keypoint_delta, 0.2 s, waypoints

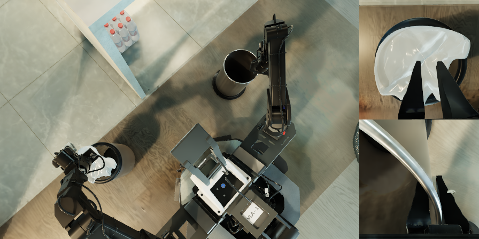R 423 1151 435, 0 100 0, 97 0 -25, 6. L -412 978 -14, -27 92 30, 75 0 67, 14. Camera 1405, 0 99 15, 100 0 0

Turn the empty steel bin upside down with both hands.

R500500500506500499494500501 L501537498491502488512502506
